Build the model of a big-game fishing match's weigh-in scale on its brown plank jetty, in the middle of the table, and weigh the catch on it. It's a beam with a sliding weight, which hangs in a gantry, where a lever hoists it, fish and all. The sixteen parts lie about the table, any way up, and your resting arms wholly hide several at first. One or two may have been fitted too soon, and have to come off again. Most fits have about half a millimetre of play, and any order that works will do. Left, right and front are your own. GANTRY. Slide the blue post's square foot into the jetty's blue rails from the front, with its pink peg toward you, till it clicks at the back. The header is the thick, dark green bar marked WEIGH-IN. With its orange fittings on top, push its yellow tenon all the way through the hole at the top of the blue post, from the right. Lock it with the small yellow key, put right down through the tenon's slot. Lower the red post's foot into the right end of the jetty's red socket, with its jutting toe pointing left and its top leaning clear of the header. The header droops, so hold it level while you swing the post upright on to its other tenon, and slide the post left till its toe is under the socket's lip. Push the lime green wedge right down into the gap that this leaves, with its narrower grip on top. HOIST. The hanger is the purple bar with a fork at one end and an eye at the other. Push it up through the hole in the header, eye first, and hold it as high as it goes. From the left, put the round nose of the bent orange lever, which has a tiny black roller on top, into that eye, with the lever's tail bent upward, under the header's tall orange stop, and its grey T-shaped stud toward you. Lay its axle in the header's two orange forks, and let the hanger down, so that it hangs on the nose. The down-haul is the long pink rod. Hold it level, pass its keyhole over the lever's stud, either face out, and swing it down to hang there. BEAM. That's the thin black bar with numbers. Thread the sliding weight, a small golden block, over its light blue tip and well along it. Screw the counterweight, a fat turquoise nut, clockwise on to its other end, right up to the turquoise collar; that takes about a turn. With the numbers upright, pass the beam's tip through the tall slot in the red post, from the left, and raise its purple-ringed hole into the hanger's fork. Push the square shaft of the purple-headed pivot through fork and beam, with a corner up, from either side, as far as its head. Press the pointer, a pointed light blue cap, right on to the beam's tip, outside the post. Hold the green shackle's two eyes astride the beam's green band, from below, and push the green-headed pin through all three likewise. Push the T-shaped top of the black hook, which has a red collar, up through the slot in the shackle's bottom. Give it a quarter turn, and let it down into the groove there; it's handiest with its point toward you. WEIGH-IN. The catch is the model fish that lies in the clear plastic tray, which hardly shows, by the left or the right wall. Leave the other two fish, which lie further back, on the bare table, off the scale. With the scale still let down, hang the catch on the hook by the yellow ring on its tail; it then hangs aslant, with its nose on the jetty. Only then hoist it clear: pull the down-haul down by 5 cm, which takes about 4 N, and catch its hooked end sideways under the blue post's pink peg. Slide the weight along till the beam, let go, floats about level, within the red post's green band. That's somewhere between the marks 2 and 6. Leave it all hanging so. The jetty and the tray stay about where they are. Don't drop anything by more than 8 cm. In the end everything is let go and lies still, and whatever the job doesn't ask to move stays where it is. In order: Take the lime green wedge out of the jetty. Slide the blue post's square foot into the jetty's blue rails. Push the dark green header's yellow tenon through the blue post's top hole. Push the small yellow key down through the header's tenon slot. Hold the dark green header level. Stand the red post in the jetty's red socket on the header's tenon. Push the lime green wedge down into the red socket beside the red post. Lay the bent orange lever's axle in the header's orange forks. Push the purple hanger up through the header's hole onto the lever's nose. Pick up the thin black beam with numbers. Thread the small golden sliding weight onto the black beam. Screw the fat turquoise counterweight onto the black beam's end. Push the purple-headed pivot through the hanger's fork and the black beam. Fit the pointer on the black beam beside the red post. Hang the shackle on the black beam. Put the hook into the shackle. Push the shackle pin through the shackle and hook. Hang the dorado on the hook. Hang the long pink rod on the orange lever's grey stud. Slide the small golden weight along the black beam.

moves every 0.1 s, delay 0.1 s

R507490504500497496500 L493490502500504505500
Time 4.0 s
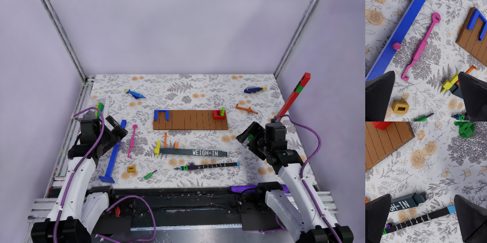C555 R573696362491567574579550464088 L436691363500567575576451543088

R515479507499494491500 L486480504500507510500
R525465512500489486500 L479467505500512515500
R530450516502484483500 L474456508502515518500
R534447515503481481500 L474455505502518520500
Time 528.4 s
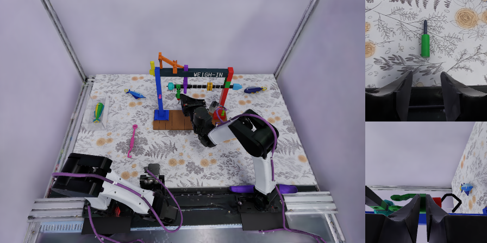C555 R504680415480499598498600501010 L476715324499548588600500500040

hold
L500504505
L501506511
L501508515
L504508516
L508505513499501498500
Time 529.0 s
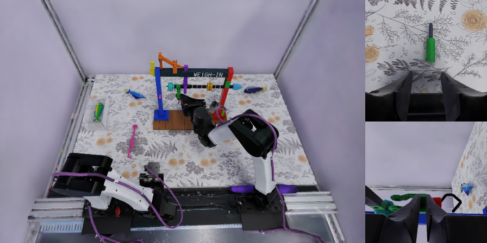C555 R504680415480499598498600501010 L474718328496548588600504502040

L511502508499502497500
L511502507499502497500
L508502508499502496500
L507502510499501496500
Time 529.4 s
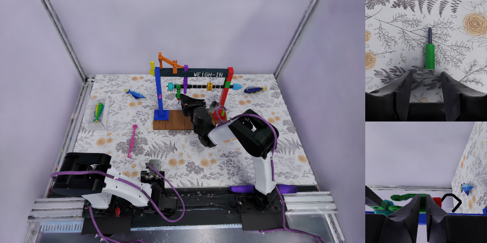C555 R504680415480499598498600501010 L475719330497549587600505501040

L507502510500500496500
L509501508500501496500
L508501505500501496500
L507501503499501497500
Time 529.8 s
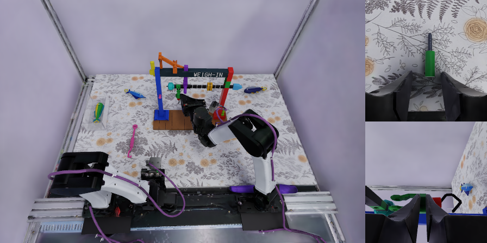C555 R504680415480499598498600501010 L475719332497548588600504501040

L506501502499500497500
L505501501498500497500
L505501501498500496500
L504501500498500497500
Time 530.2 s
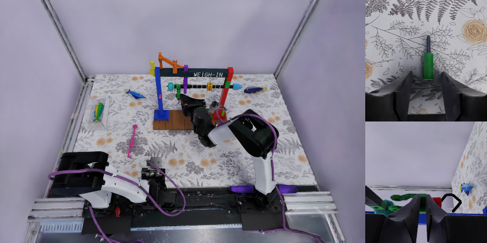C555 R504680415480499598498600501010 L476719333498548588600504500040

L504501499498500497500
L503501498
L502501498
L501501498
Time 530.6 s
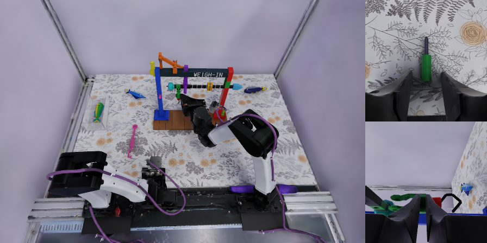C555 R504680415480499598498600501010 L476719333499548588600502500040

hold
L500501499499500500460
L500500500500500500460
L500500500500500500474
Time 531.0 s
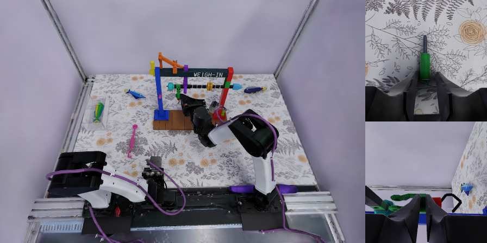C555 R504680415480499598498600501010 L477720333499549587600501500012

L499500500500500501489
L499500500500500501489
L499500500500500501489
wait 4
L500485502500500499490
L501471504500500498490
L506462513500500489490
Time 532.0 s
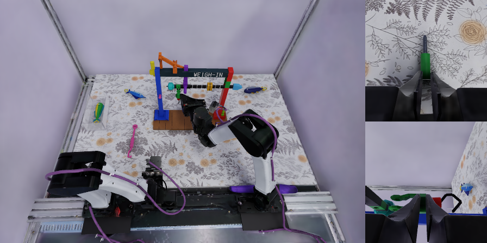C555 R504680415480499598498600501010 L476718333499549587600501500012

L512460522500500482490
L513466528500501478490
L516472529500503477490
L520476528500505477490
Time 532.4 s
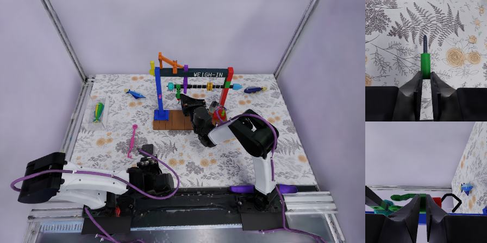C555 R504680415480499598498600501010 L476706341505549587598480505012

L526473528501506475490
L529470529501507473490
L531468529502507471490
L532466529502507469490
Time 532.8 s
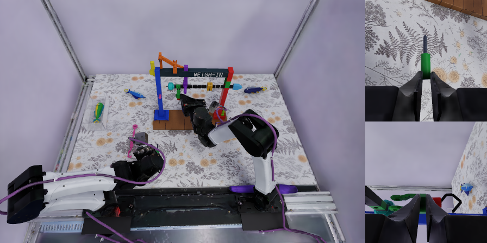C555 R504680415480499598498600501010 L478699351515547587591459507012

L532464529503508468490
L532462528503508467490
L532460529504508466490
L533459529504507466490
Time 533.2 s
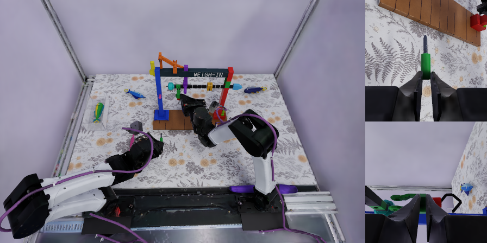C555 R504680415480499598498600501010 L481693360526542587578438507012

L534456529504507465490
L534450530505506463490
L534442533507505461490
L534435535508505460490
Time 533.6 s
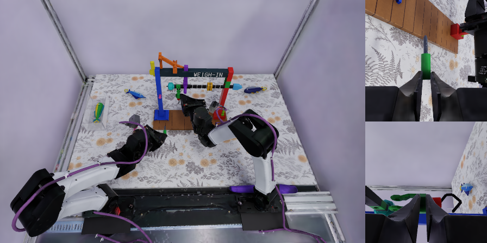C555 R504680415480499598498600501010 L485690369535538586561421510012

L533432535509504459490
L531431535509504460490
L529431534510504460490
L527431534510504461490
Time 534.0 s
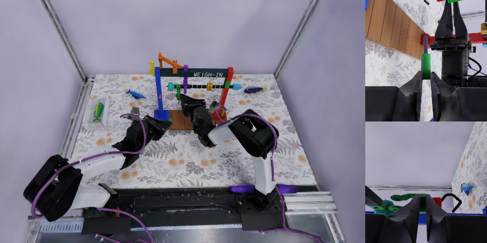C555 R504680415480499598498600501010 L491682379543527587536407511012

L525430534510503461490
L520439527510504469490
L515447520511504476490
L510456513510504483490
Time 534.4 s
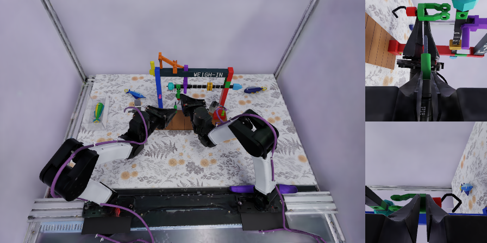C555 R504680415480499598498600501010 L495674389546515587513401510012

L509463511510503487490
L508466510509503490490
L508468511509503491490
L507470510509503492490
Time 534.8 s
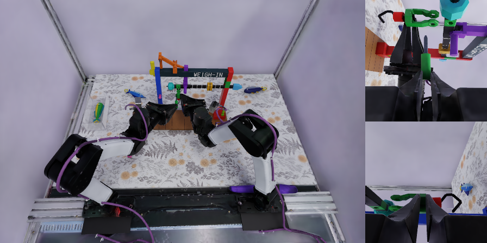C555 R504680415480499598498600501010 L495671392547511587508401509012

L507471508509503492490
L507473504509503493490
L507473502509503493490
L506472502509503493490
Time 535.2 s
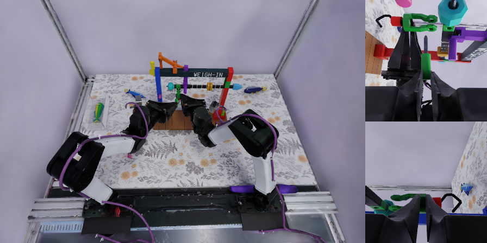C555 R504680415480499598498600501010 L495671393547511587507401509012

L506472502509503493490
L506472502509503493490
L505474501508502494490
L504479501507501495490
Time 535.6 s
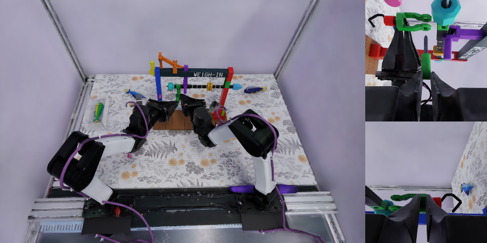C555 R504680415480499598498600501010 L496668394549507587504400505012

L502486500505501496490
L501492500503500498490
L501497499
hold
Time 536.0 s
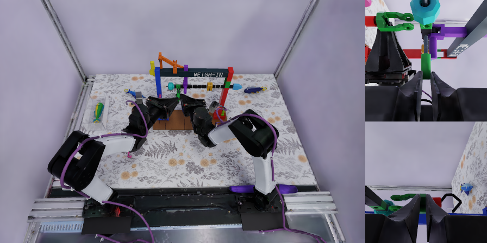C555 R504680415480499598498600501010 L497664394550501587501400500012

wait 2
R500498499500499500492
R499497499499498501492
R499495498498498502492
R498494497497497502492
R499494498498498502492
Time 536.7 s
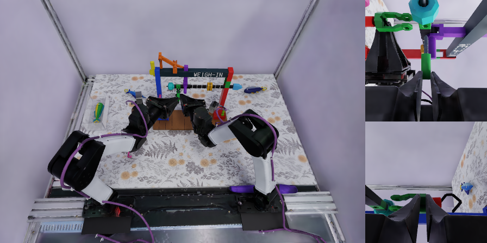C555 R504681415479500598498600500010 L497664394550501587501400500012

R500492498
R501489498
R501489498
R501489498
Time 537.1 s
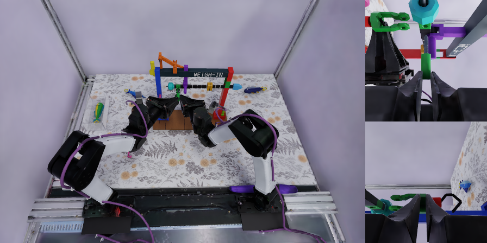C555 R503682415479501598498600498010 L497664394550501587501400500012

R501489499
R501493499
hold
R500502501
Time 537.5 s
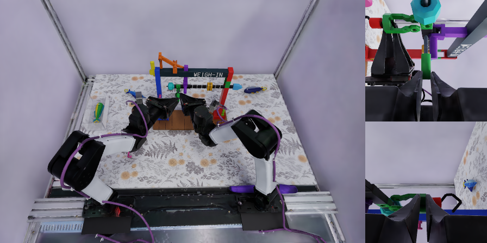C555 R503678414478500598496600499010 L497665394550502587502400501012

R500503501
hold
hold
hold
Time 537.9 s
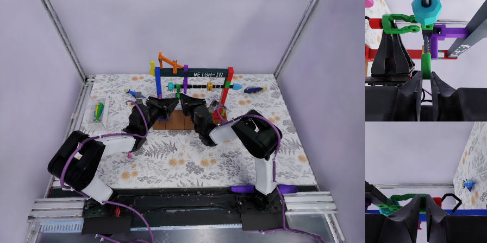C555 R504679415478500598496600499010 L497665394549502587502400501012

hold
R500500500
R500499500
R500498500
R500497500
R500497500499500500492
R500496500
R500494500
R500491500
R500488500
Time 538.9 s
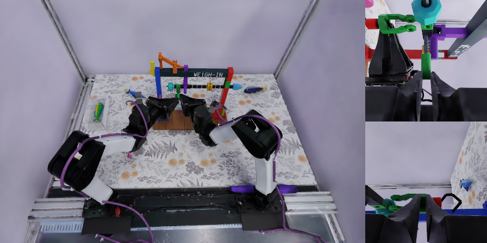C555 R504680414478503598498600497010 L497665394549502587502400501012

R500487500
R500486500
R500486501
R500486501
